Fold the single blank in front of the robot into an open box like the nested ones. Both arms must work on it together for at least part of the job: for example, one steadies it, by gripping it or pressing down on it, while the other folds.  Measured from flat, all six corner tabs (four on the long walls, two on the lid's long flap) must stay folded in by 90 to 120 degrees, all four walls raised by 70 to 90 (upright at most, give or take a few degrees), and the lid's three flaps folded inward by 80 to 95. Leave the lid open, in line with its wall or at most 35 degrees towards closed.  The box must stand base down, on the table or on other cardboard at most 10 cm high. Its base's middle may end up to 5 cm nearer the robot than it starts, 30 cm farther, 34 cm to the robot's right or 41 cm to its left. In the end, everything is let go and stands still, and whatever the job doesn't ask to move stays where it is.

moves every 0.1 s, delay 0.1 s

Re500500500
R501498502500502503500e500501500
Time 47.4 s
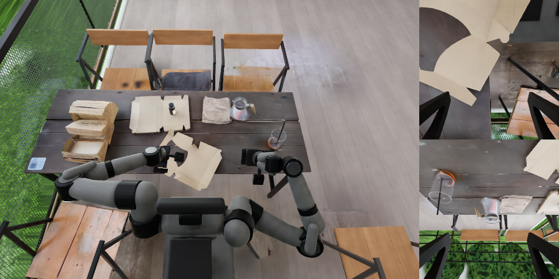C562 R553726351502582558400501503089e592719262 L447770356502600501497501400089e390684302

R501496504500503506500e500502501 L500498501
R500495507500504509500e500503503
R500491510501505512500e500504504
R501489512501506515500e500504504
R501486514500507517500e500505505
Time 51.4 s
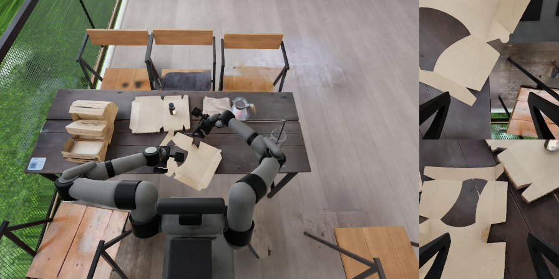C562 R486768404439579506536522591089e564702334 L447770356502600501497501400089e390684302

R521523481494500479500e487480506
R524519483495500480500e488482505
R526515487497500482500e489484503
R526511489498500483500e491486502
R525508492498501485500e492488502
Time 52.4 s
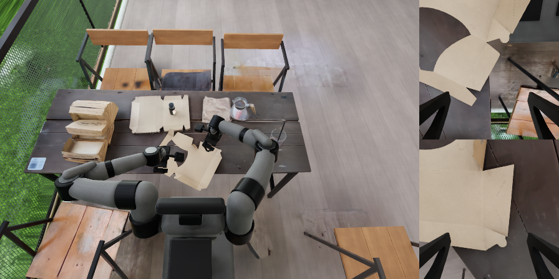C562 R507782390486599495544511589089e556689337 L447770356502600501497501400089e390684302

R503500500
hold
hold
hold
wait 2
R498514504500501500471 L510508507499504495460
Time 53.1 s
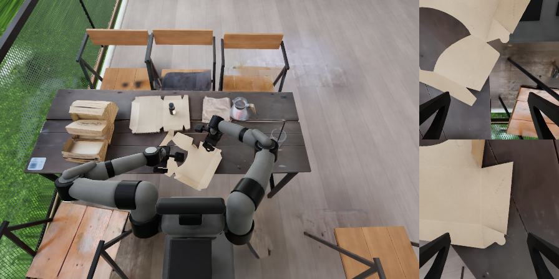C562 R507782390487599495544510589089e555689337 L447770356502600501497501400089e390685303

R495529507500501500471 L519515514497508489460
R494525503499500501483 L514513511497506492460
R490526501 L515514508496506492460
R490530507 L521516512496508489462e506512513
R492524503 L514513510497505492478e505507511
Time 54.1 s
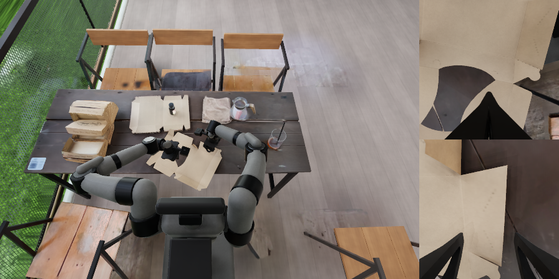C562 R507798394489599495546510588058e549699340 L463783369532594488471498404000e394698312

R497499500 L524518512496509488500
L517513507497506491500
L510513503498504494500
L504514501498504495500
L501515501498503496500
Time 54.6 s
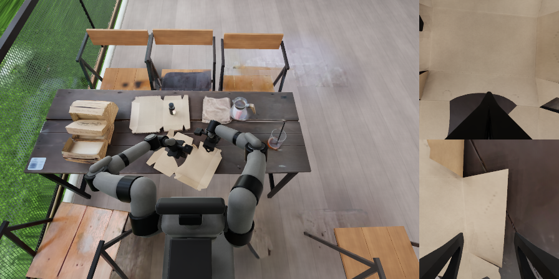C562 R506798394488599494545510588058e549699340 L471790374546586479459499409000e398710317

L502512500499503497500
L502509501499503497500
L502507501
L501507501500501499500
L501506500500502498500
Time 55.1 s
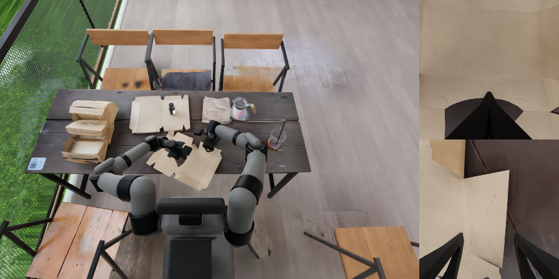C562 R506797394488599494545511589058e549699340 L472795374549583475456499410000e400715318

L501505501
L500506501499501499500
L501504501
L500503501
hold
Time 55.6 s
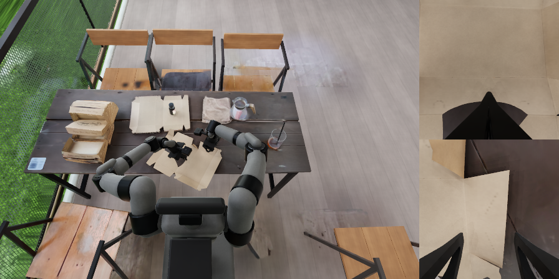C562 R506797394488599494545511589058e549699340 L472798374551582474455500411000e402717318

hold
hold
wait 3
L500502500
L500504499
L499504499
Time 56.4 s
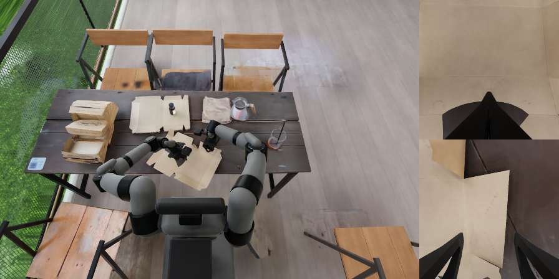C562 R506797394488599494545511589058e549699340 L472798374551582474454500411000e402718318

L499505499
L499505500
L500504500
L501504500
L501505501
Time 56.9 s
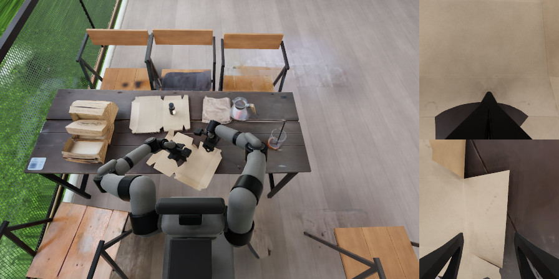C562 R506797394488599494545511589058e549699340 L471801373550582473454499411000e402719318

L501505501
L501504501
L501505501
L500506501
L500500500
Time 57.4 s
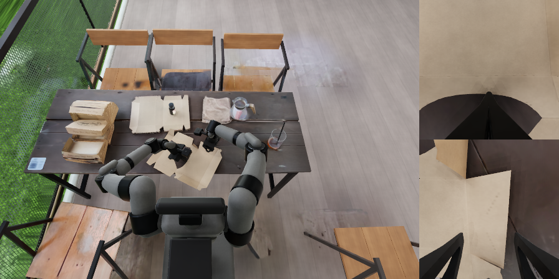C562 R506797394488599494545511589058e549699340 L472802374551582473453500412000e403720319

L500500500
hold
hold
hold
R498506500 L500501500
R496511501 L500502501
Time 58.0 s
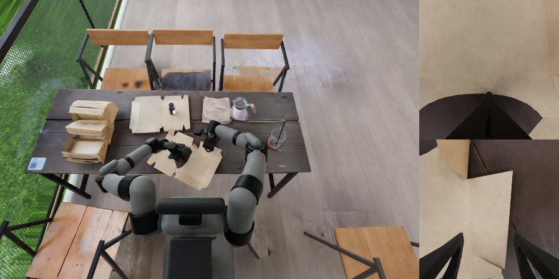C562 R506797394488599495545510589058e548699340 L472802374551582473453500412000e403720319

R495510499 L500502500
R497509495 L500502500
R498505494
R498504493 L499502501
R497498491
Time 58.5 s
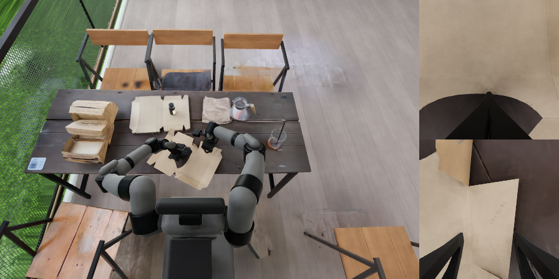C562 R503800393487599495544510589058e548701340 L472802374551582473453500412000e403720319

R499494492
R497488490 L500502499
R495484489 L499502499
R497489492
R497492492
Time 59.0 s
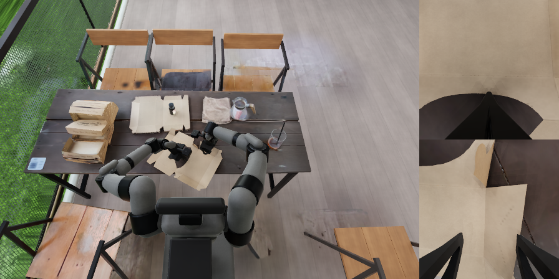C562 R501796389487599495544511589059e550699339 L472802374551582474454500411000e403720319

R499493491
R498492491
R501495497
R505498503500501499472
R506501506500502499472
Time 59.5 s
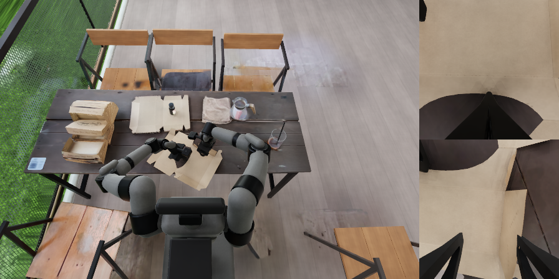C562 R498793385486599494544512589054e551698339 L472802374551582474454500411000e403720319

R505501504500501499484
R505502504499501499486
R505503503498501500486
R505503505499501499491
R503502505
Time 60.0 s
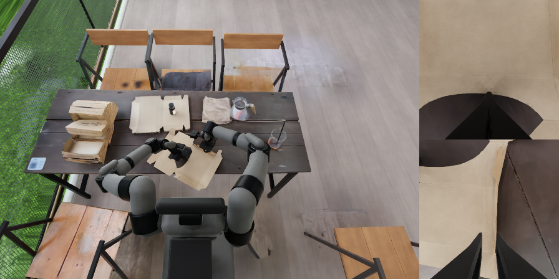C562 R500794387487599493545513588015e551698339 L472802374551582474454500411000e403720319

R502502504
R502502504499501500500
R503502503
R501501502
hold
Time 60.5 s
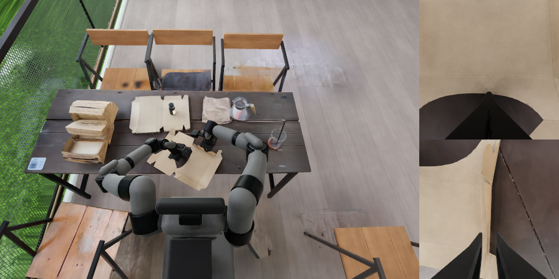C562 R501795388487599492546514588015e549698340 L472802374551582474454500411000e403720319

hold
R502500501
R502500501501500500485
R501500501500500500485
hold
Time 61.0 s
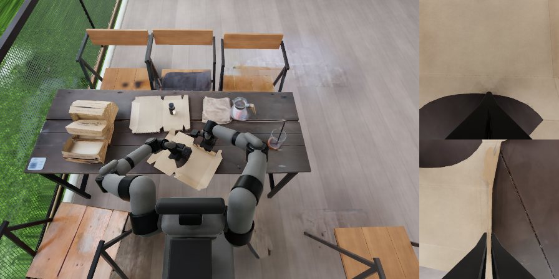C562 R501795389487599492546513588003e549698340 L472802374551582474454501411000e403720319

hold
hold
hold
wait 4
R499500502500497500498 L500501498500497500500
R497500504500493500498 L501500497500494500500
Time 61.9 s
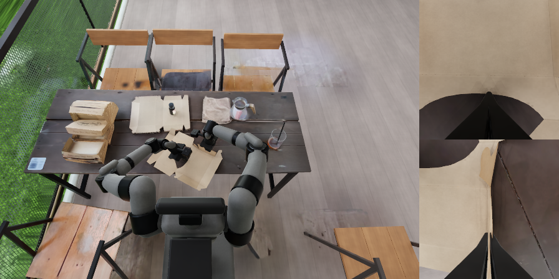C562 R501795389487599492545514588002e549698340 L472802374551582474454501411000e403720318

R493499506501489501498 L501500494499490500500
R491499506501487501499 L501500491499488500500
R490499507500487500499 L502501490499488500500
R490500507500486500499 L502501489499488499500
R489499507501486500499 L504500489499488499500
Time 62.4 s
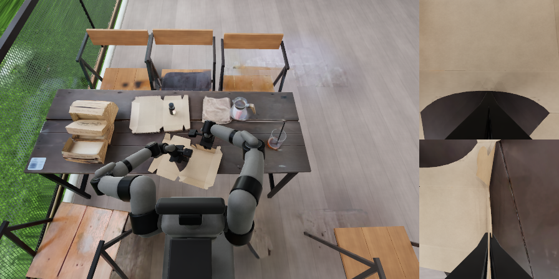C562 R499794392488599489528514595002e545696341 L473802373555582486472502404000e400718315

R490499506501487500499 L504501488498488500500
R491500505501489501499 L504501489498490500500
R492500504501490501499 L505501490498491499500
R494500502501494500499 L504501491498495499500
R496499501 L503501492
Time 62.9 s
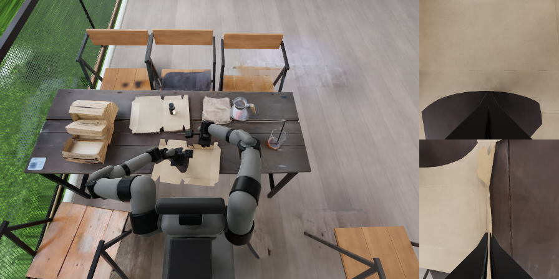C562 R496794394490599487510514599002e541695341 L474802371557582497491502400000e397717312

R497500501500499501534 L503500494
R497500501500500501534 L503500494
R498500501501500500525 L503500494
R500501501501500500506 L502501495
L502500495
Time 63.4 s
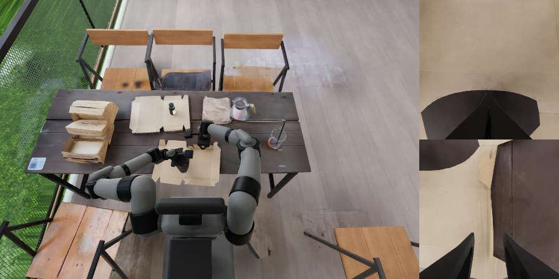C562 R495794394490599487508514599033e541695341 L474802371557582497492502400000e397717312

L501500496
L501501496
R500497500 L501501497
R500494500 L501500498
R500480501
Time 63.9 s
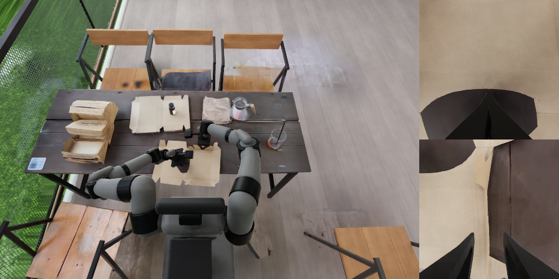C562 R495794394490599487508513599033e541694341 L475802370557582496492501400000e397717311

R500467500
R503475501
R518491503501501504526
R531501503501502510526
R536503505501503510516
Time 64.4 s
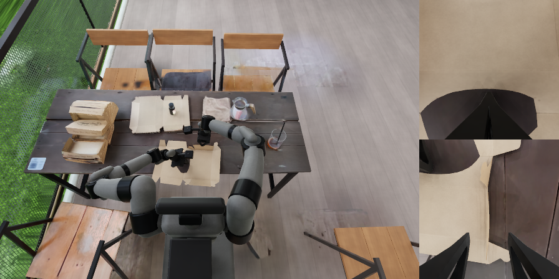C562 R496784395486598489506512599050e545688340 L475802370557582496492501400000e397717311

R537503505502503509500
R529501505502502511500
R524501503501501510500
R518502501500501506500
R510509499500501504500
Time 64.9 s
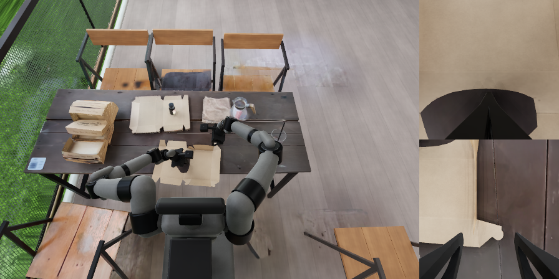C562 R512785398470595494507509599059e559689335 L475802370557582496492501400000e397717311

R503513499500501505500
R501515498500500505500
R503513500501501504500
R504509501501501503500
R505508501
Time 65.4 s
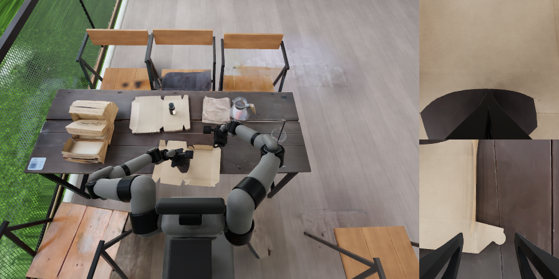C562 R512790398462592494507509599059e562693334 L475802370557582496492501400000e397717311

R504507501500501502500
R502506501
R502506500501500502500
R503506500
R503505500
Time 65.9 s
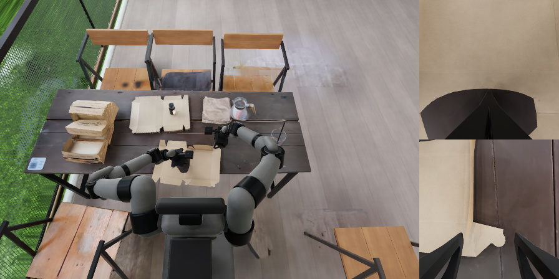C562 R513793398460591495507509599059e562695333 L475802370557582496492501400000e397717311

R503503501
R502501502
hold
hold
hold
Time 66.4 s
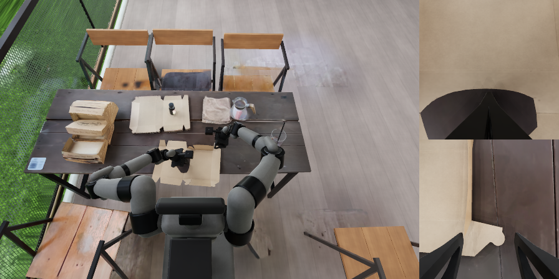C562 R514793398460591495507508599059e563696333 L475802370557582496492501400000e397717311

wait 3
R504507497
R507514494500499501500 L500501499
R507515492
R506511493
R502504494
R500502492
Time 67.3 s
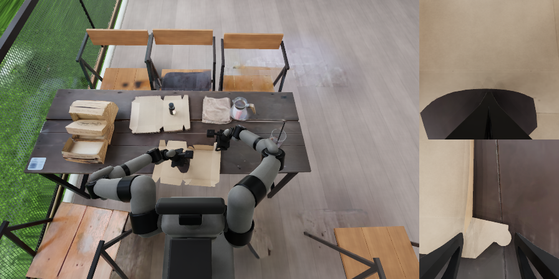C562 R516798397458591495507508599059e564698332 L475802370557582496492501400000e397717311

R500498490
R498492491
R497488490
R497487489
R499488487
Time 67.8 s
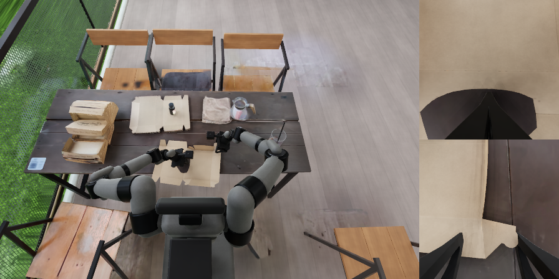C562 R515796392458591495506508600059e566695331 L475802370557582496492501400000e397717311

R501490486
R501492486
R502493486
R502498494506497499472
R503502502513493499472
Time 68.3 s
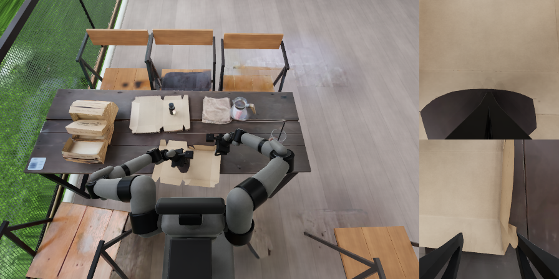C562 R514792386458591496505507600054e570691328 L475802370557582496492501400000e397717311

R502504505516490499468
R501504504515490499486
R501504504515490499477
R500504503516490500485
R500504499509495500500
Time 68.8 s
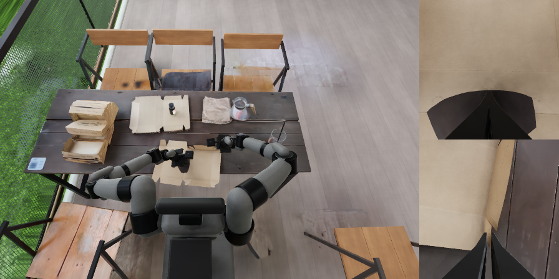C562 R515792391458590515489478597003e572690326 L475802370557582496491501400000e397717311

R501503497
R500502497
R500502497
R500502497499500500533
R500502497499500500533
R500501497499500500525
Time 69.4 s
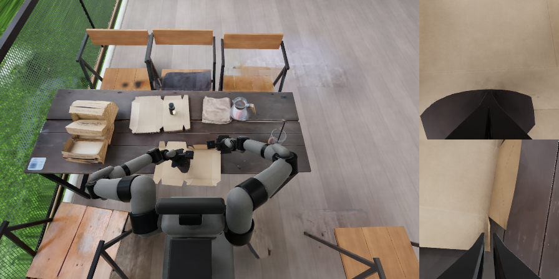C562 R515793390457588519486473595019e572691325 L475802370558582496491501400000e397717311

R500500499500500500506
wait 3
R501497501
R501494501
R500480500
R500467501
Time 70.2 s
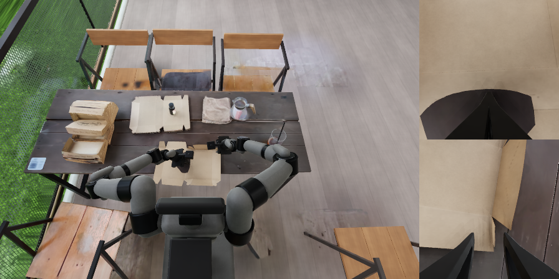C562 R515792389457589518486474596033e573690325 L475802370558582496491501400000e397717311

R494470491501502500516
R489483478503504500516
R484492471503503501510
R486497470502503500500
R487495474502504500500
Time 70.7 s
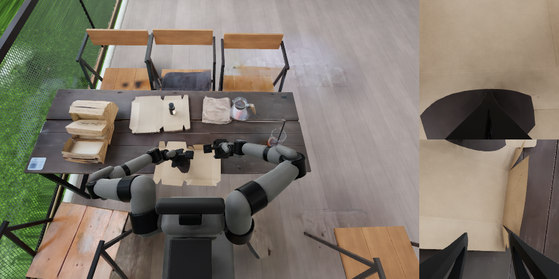C562 R510784379458588521490472595048e575683320 L475802370558582496491501400000e397717311

R483495472502503501500
R484497471502502501500
R484497470502503500500
R485497471502503500500
R483497470503502501500
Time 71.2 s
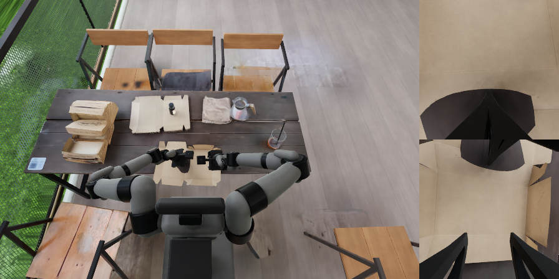C562 R503783364459587526496469595049e577682318 L475802370558582496491501400000e397717311

R483498470502503501500
R482498470501503501500
R482500468501503501500
R481500467502502501500
R482501469
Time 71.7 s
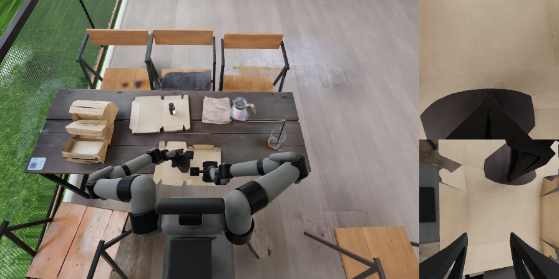C562 R496782349461586533502465594049e577686319 L475802370558582496491501400000e397717311

R487500479500501501500e503523500
R492508490500502501500e505528498
R496514497
R501518498501502500500
R500513501
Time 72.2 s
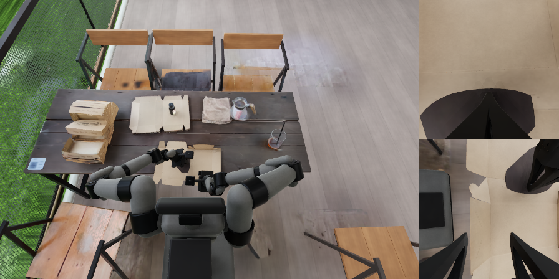C562 R492785340461586534504465594049e577696319 L475802370558582496491501400000e397717311

R497510500e504523495
R497508501501501500500e506524492
R499508497
R498506496
R498505499
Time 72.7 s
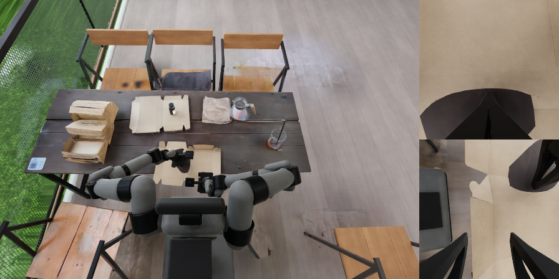C562 R491790340461585535505464593049e578704318 L475802370558582496491501400000e397717311

R498505501501500501500e505516492
R499506502e506519489
R501505498
R500502497
hold
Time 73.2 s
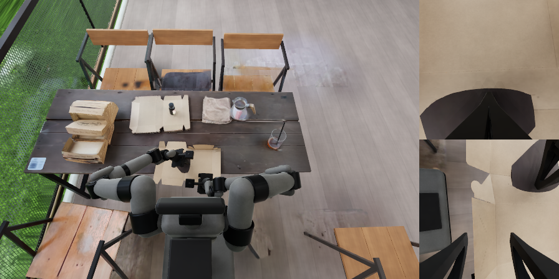C562 R491792340461585536506463593049e579709315 L475802370558582496491501400000e397717311

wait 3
R505508502500497500500 L499501500
R511516503500494500500 L499502500
R511516505500496499500
R506510508e503507494
R499503509e503510494
